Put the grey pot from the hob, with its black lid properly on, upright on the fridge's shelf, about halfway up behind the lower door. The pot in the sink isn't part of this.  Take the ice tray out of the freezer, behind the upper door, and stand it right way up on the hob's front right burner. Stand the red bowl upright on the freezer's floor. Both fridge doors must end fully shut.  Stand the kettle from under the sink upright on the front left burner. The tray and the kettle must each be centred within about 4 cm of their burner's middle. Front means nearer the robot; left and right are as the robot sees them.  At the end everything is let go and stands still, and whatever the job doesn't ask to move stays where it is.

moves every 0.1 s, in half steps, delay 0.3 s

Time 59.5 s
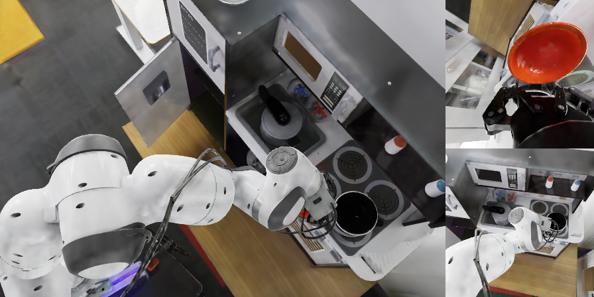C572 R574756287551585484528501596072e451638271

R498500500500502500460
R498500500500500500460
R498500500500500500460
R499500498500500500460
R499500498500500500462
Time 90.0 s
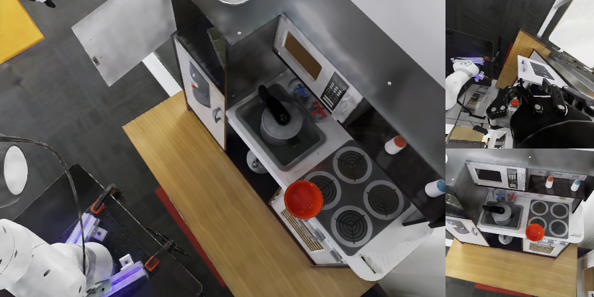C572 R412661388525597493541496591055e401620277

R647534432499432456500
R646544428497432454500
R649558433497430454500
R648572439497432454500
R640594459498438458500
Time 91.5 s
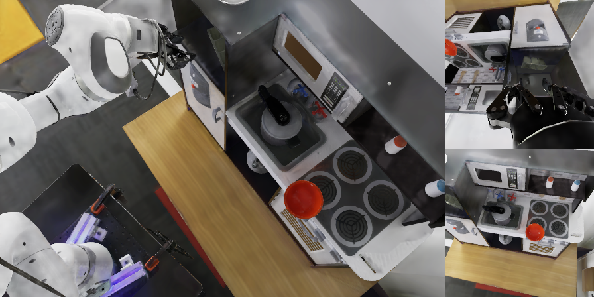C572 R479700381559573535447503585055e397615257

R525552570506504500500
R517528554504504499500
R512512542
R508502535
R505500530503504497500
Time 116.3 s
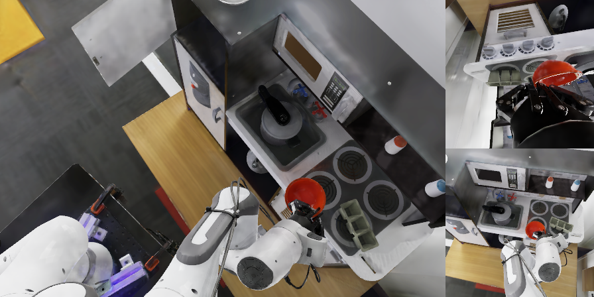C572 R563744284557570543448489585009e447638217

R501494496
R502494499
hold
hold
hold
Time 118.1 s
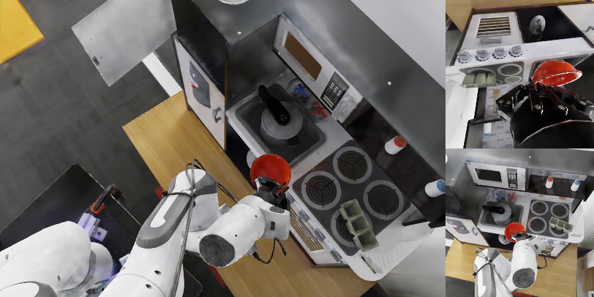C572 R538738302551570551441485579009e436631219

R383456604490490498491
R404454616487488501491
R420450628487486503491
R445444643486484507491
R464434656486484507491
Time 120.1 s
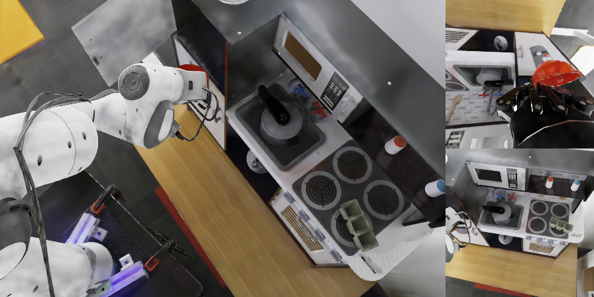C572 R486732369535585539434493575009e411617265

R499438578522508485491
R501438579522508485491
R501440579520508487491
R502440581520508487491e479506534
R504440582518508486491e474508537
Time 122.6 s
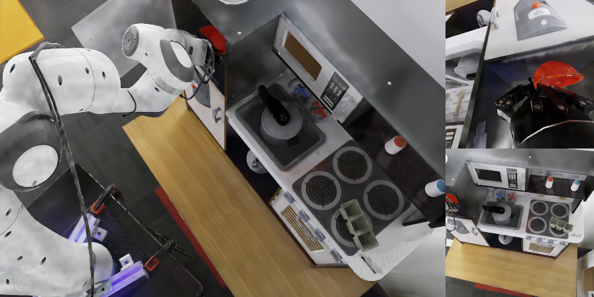C572 R500736400559572536457490590010e412631297

R484474496
R484472496
R484470496
R484468498
R489460501
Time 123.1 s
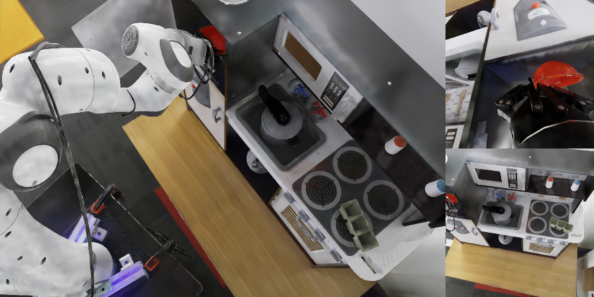C572 R500736400559572535458490590010e412631297

R492450506498494500491
R500448515500494498491
R508446525500492498491
R513450528502492499491
R514456533503492497491e498500501
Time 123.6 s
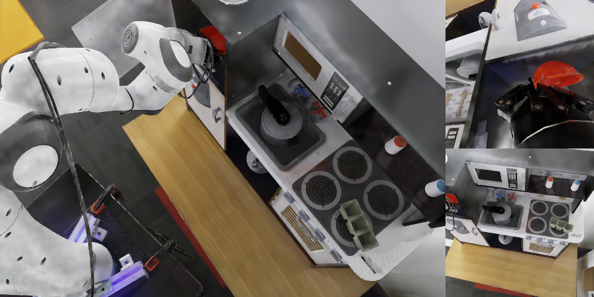C572 R500736399560573534460491591010e412631296

R512460532503490497491e492504506
R510466534503490495491
R504466534503490495491
R500466531503488495491
R498466531505488495491
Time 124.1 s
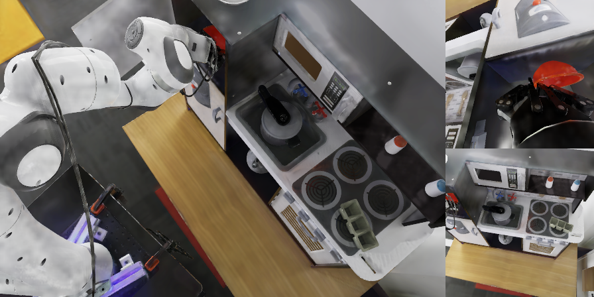C572 R502736400559574532461491592010e412632297

R497466528505488495491
R497466528505488495491
R495466528505488495491
R495466528505488495491
R495466528505488495491
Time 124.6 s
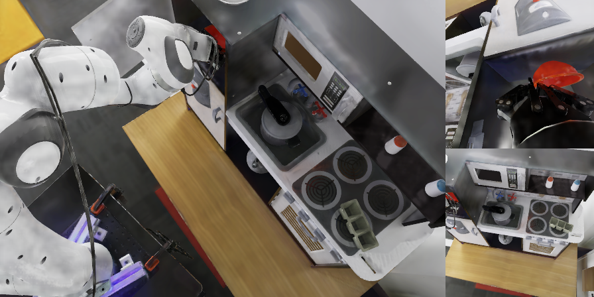C572 R503736400559574532461492592010e412632298

R495466528505488495491
R495466528505490495491
R495466528505490497529
R495466528505490497529
R495466528505490497528
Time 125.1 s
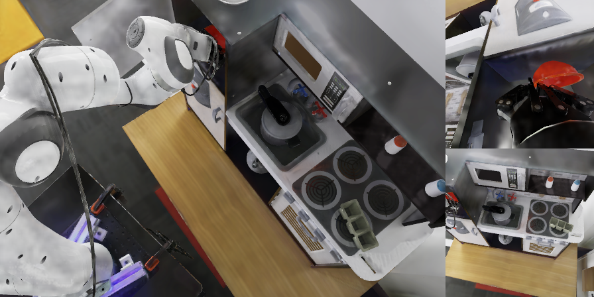C572 R503736400559574532461492592010e412633298

R496452532507488496518
R495440534509488496509
R497446526507492496500
R497460512505496497500
R498478501
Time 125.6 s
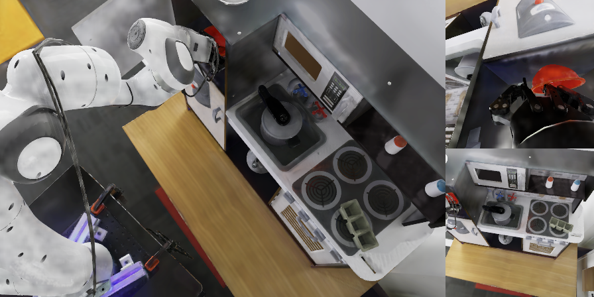C572 R503738402559574533459493591038e412634300

R497494495
R496504493
R496508493
R496508493
R488494491
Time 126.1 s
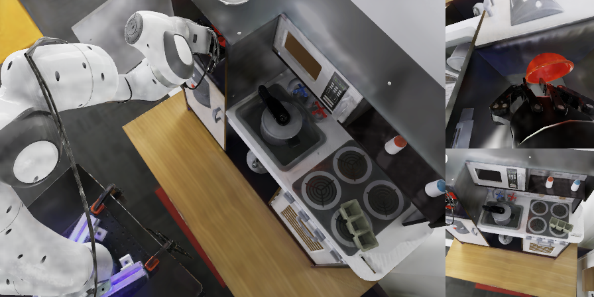C572 R503731405560572537456491589038e411632298

R483480487
R465456477500498502500
R449438466
R423426447492492500500
R402418432485486500500
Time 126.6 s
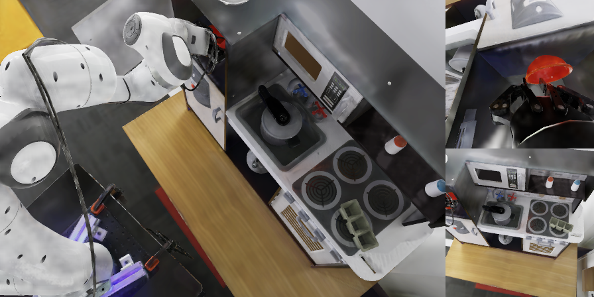C572 R501731404559572537456491589038e410631296

R389420424483484502500
R388422422483482502500
R401434427485484502500
R415444435485486500500
R439458447488490499500
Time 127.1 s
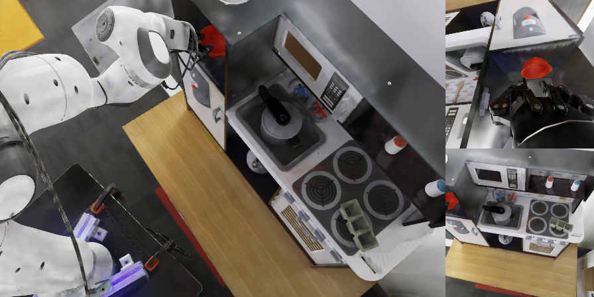C572 R487718398556574538449494586038e407622281

R459468459490492498500
R480478472495496497500
R494486482
R503490488
R508492494495502495500
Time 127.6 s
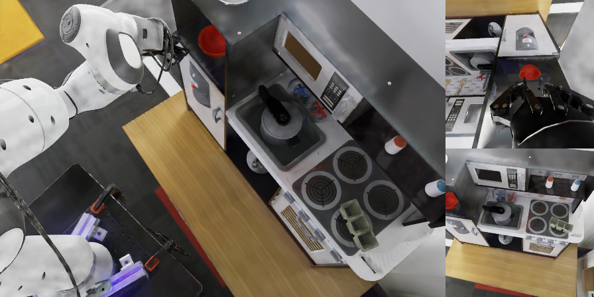C572 R472710389551577538442498581038e407616263

R509492496495502495500
R509492496497502495500
R508490500
R510490501
R510492502
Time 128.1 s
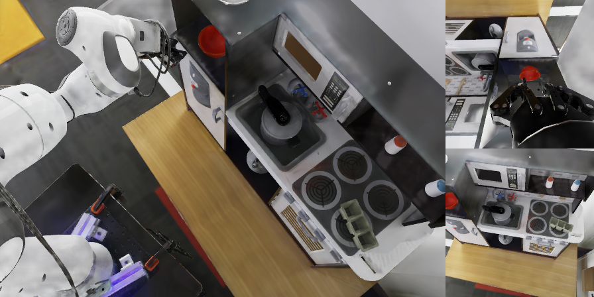C572 R471710388550578538441499581038e408616260

R508496502
R505498503
hold
hold
R500504502
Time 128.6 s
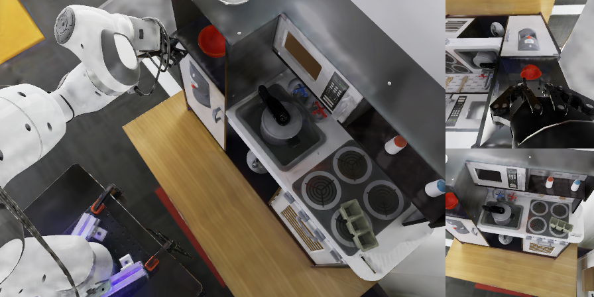C572 R472708387552577537441500581038e408616260

R500504502
R500504502
R500504502
R500504502
hold
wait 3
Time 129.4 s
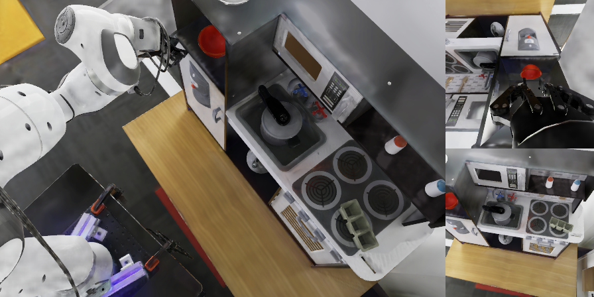C572 R472708387552577537442500581038e408616260

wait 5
R502500500e500500502
R504498501498502501500e501500502
R508498502e503502505
R512496503495506503500e504502507
R514496502495508505500e506502510
R514496502492508506500e505502512
R514494502490508508500e505502514
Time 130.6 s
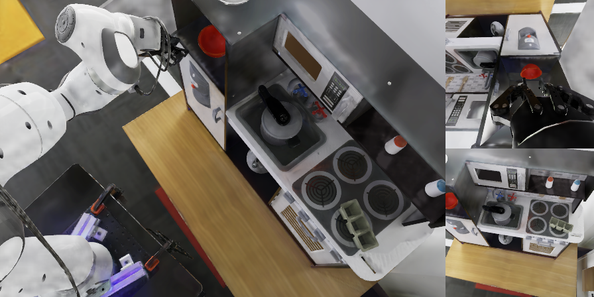C572 R473708388552577537442500582038e408616261

R516494500488508507500e504504516
R516490500485506509500e504504517
R514488502485506509500e501504521
R512486501485506511500e499504520
R508482502485506511500e495504521
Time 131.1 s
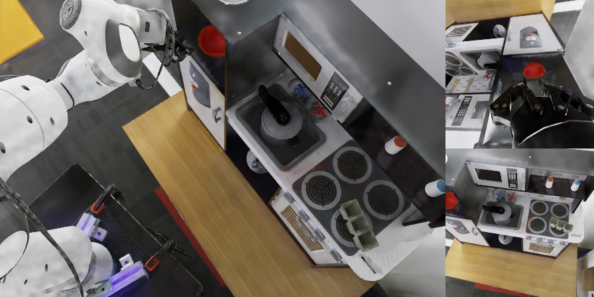C572 R477706388553579531448501586038e409616263

R504478501485506511500e492504523
R500472500485504511500e489502520
R494468500485502511500e485502519
R490464499486502513500e483502516
R484460498486500513500e482502514
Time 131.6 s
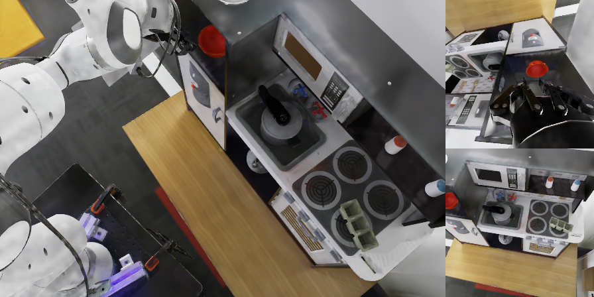C572 R479702388550583524453503588038e408617265

R480458499488500514500e481500512
R474456497490498514500e479500509
R471456499492496516500e476500506
R470456496494494517500e474500506
R472456495494494517500e472498503
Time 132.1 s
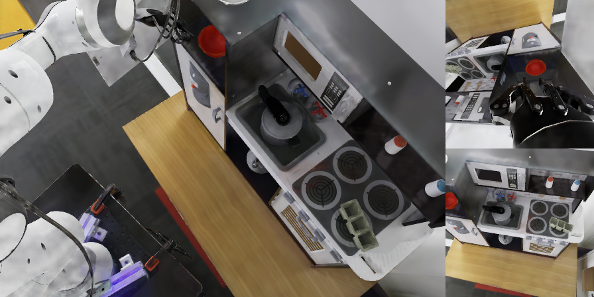C572 R477694390546587518456504590038e407617267

R472458495496492516500e472498503
R470462495496492516500e472498503
R472464495497492514500e473498501
R474470496497492514500e475498502
R476478496497490512500e475498502
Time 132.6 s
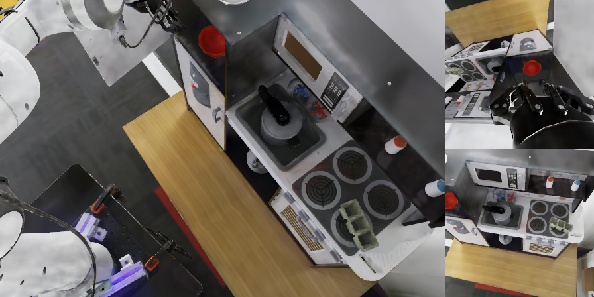C572 R473686390540590517456503590038e406617267

R476486496498490510500e475498502
R478492497498490508500e475498502
R481496495499492506500e475498502
R481496495499492506500e475498500
R481496495499492506500e475498500
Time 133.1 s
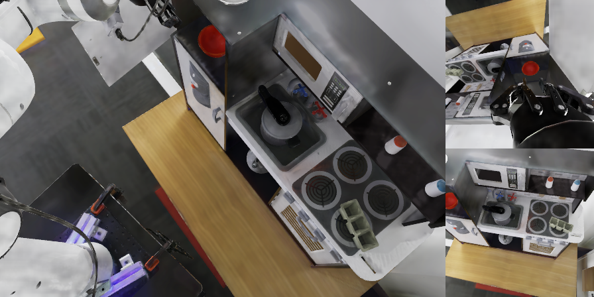C572 R471682390537592517456501590038e405617267

R483496496499492506500e475498500
R484494496499494504500e475498502
R488494499e474500504
R487496501e476500506
R489500503e475500508
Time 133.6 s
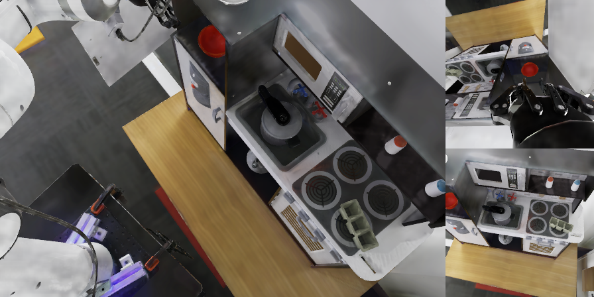C572 R470682390534592517454501589038e405617266

R490502506e477500511
R490504506e477500511
R493504504e477500511
R493504504e477500511
R493504504e477500511
R493504504e477500511
R493504504e477500511
R493502504e477500511
R495502505e477500511
R495500505e477500511
R495500505e477500511
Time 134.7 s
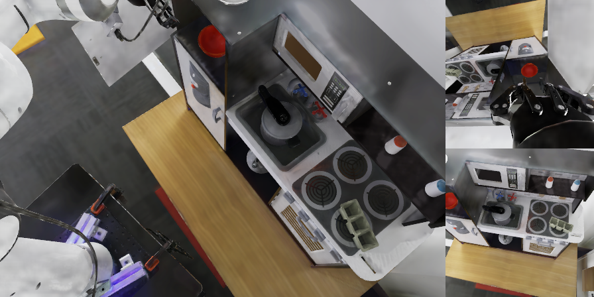C572 R469681389533593517453501588038e405616265

R497500503e477500511
R497500503e477500511
R497500503e477500511
R497500503e477500511
R497500503e477500511
Re477500511
Re477500511
Re477500511
R495486505500502500462
R490472508500504500462
R473438516500512498465
R458412520500518498475
R429402527501526496485
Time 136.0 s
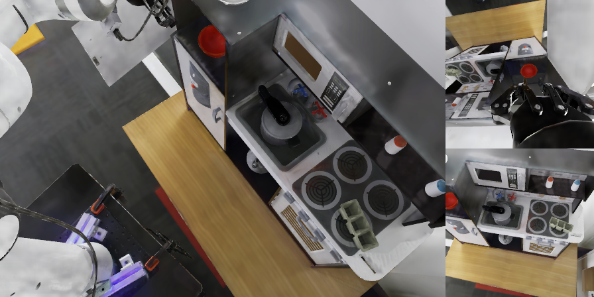C572 R469681390533593517452501588030e405616266

R413404534500532492495
R389432538499538487500
R376458543500540484500
R371484552501540482500
R376500557501540482500
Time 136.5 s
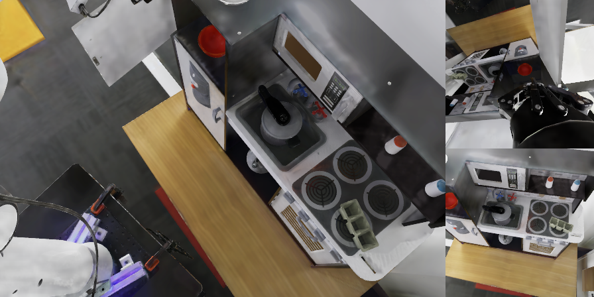C572 R456667393535592516462499592000e403617267

R403514564502534486500
R427522568501528488500e436540595
R466534553501522490500e444534574
R502542532500522492500e451528554
R550546505500524492500
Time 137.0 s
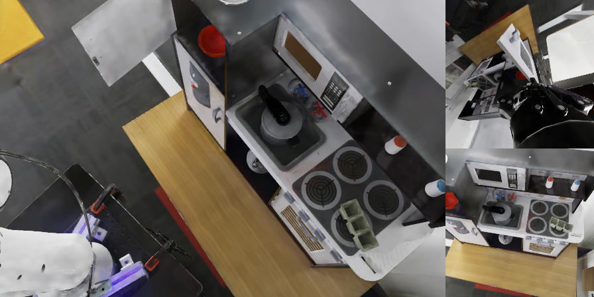C572 R429667403543590509479500598000e397620277

R582546488501522494500
R592536480505520497500
R591528476506518500500
R581512475506518500500
R570498477506516500500
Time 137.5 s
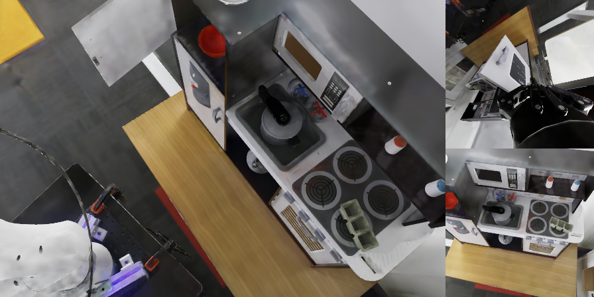C572 R419678409546588505482503598000e389624285

R566488478506514500500
R563484479506514500500
R565482479506514500500
R567484480506514500500
R562486483504512499500
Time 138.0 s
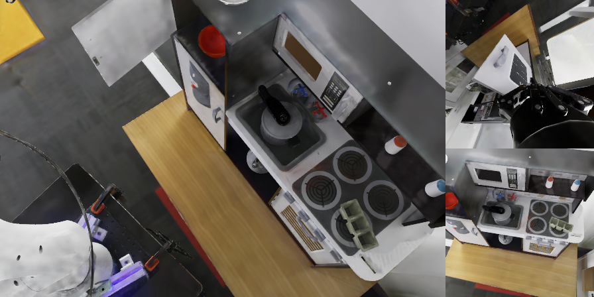C572 R421683408546589505484503599000e390623285

R549490486502510499500
R529494491502506499500
R509498498
hold
R497500503
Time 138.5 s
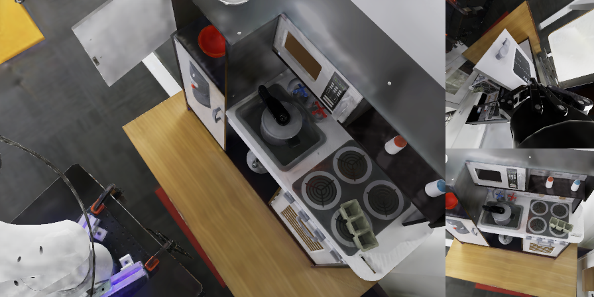C572 R429681406546589504490501599000e391622283

hold
R506498501
R506498501
R506500501
R503500503
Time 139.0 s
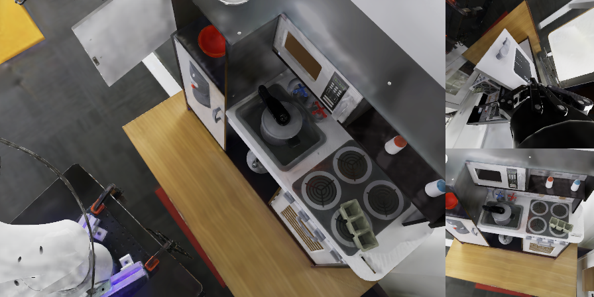C572 R429681405546588504490500600000e391622282

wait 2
R510500492
R517500482498498500500
R524500469498494500500
R527500457500492500500
R528500447500488502500
R528500439501486502500
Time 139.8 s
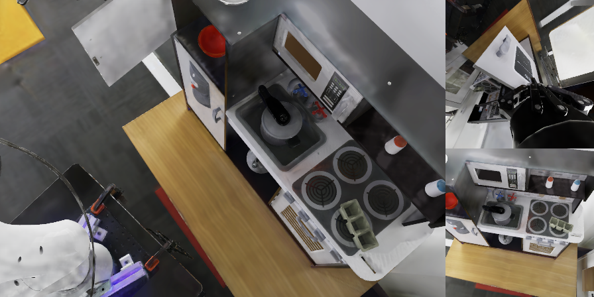C572 R431681405548588504491501600000e392622281

R538500425500480502500
R545502412500474502500
R559504406500468502500
R573504401500464502500
R586506406500462500500
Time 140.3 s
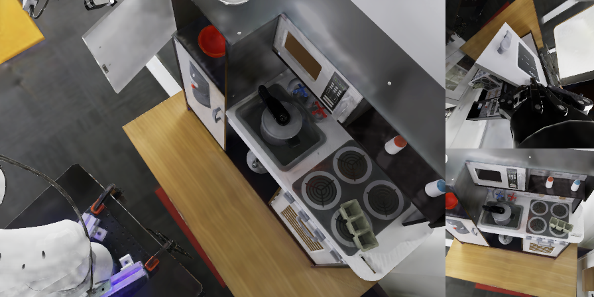C572 R438680397550586507486501599000e397618273

R594506415500462500500e594502373
R601508429500462500500e588508390
R603508444500462500500
R597508461500464502500
R589506475500466500500
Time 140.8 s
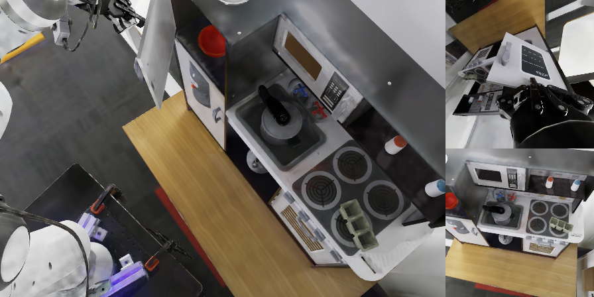C572 R455680384551584516469501595000e410616254

R581504490500470498500
R577502499499474498500
R574502509499476496500
R575500515499478496500
R568498517499482496500
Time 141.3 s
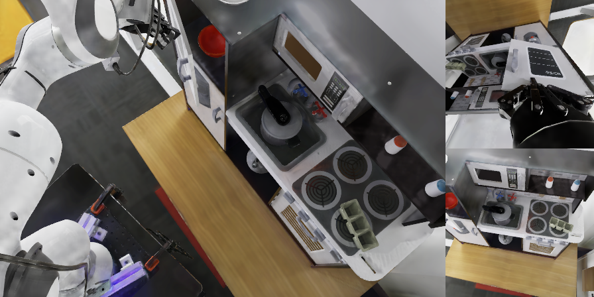C572 R474681378548584526452499588000e420617243

R561494520497484497500
R546492520497490497500
R536490522497494497500
R525490523497496497500
R521490522
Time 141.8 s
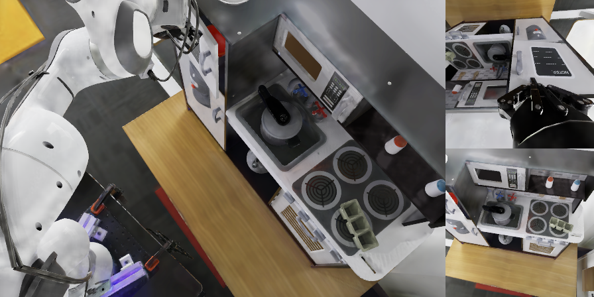C572 R486682378545583533443499582000e423618243

R518492517
R515490514
R514492510
R510492509
R510492509
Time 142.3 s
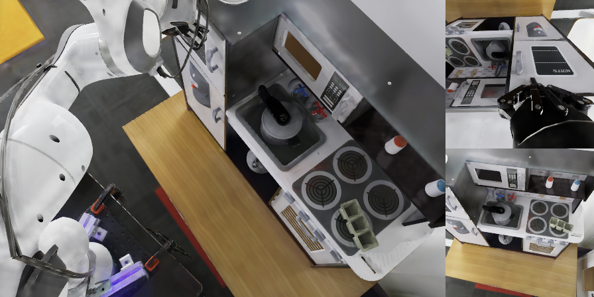C572 R489682380545583533442499581000e422618246

R510492509
R509492506
R507494506
R505496503
R506496501
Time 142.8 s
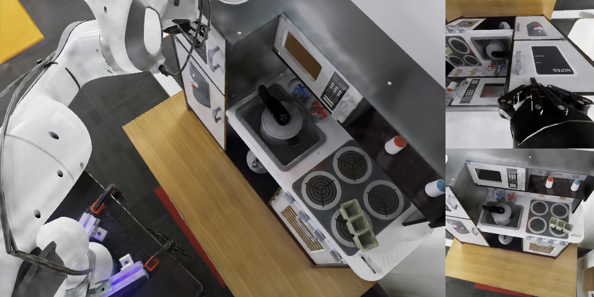C572 R490681381545583533441499581000e422618247

R506496501
R508496500
R508496500
R495500488
R481504477
R460530448492498506540
R440556421487496517540
R442594405480496528540
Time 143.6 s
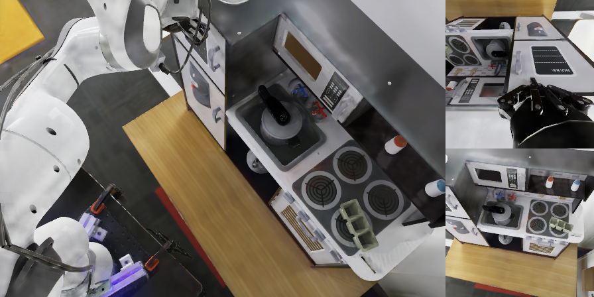C572 R490681382545583533441500581000e421618248

R451618401481496532540
R470644408484498531532
R486664416487500526522
R495674429493502519512
R498678444496504516500e521506516
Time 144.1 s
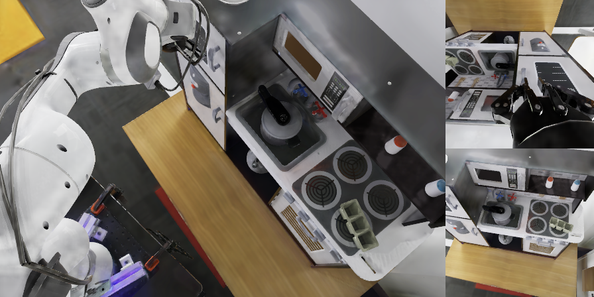C572 R485694371537590524440503580036e424619243

R500668452498506510500e511502538
R502656461496506507500
R503642466497506503500
R502632468496506501500
R500630467496508501500
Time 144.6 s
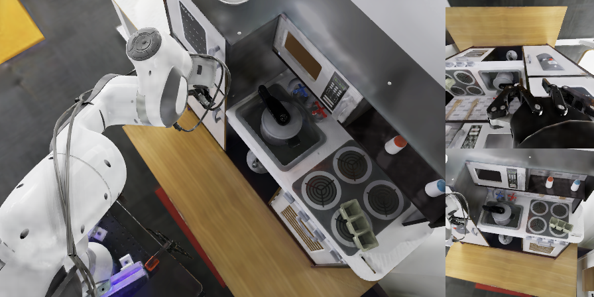C572 R488724359527594519443500582054e428620245

R498630467495508503500
R495644464495510505500
R489660462496510509500
R487680462497510512500
R488696466499510512500
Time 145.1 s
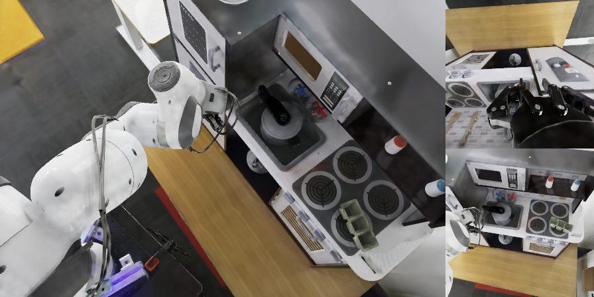C572 R495745352528595516446501584054e432622255

R492698473502510509500
R492696482503508505500
R496686491505508497500e604608555
R499676496504508491500e590608560
R503666503506506483500
